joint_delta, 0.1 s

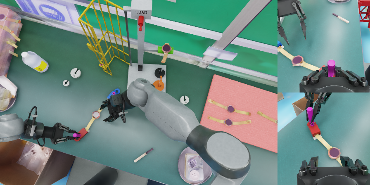R joints 20 60 -84 85 38 0 -52, 359 62 64, -34 51 -79, 81 58 2, 56. L joints 7 -7 75 -121 -31 3 20, 234 141 61, 13 -70 -70, -99 -17 -1, 17. Camera 295 -137 997, 23 7 -97, 28 -96 0

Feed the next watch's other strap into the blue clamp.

R471489506500518496534501 L507509506490507495496483
